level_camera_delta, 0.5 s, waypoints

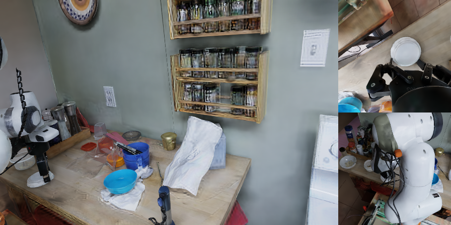R -532 515 783, 0 100 0, -47 0 88, 84. Camera 521, -3 34 94, 100 9 0

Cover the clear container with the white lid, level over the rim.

R466418537500474500481
